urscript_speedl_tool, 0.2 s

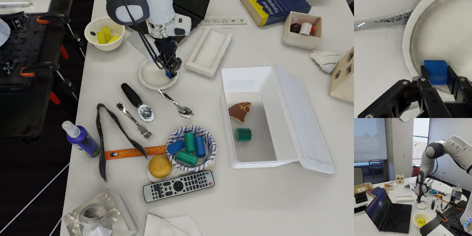R -21 666 526, 11 98 -16, -58 20 79, 29. Camera 689, 0 89 45, 100 0 0

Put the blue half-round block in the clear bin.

speedl(in_tool([0.000, 0.000, 0.001, 0.00, -0.01, -0.01]), a=5)
rq_move(255)
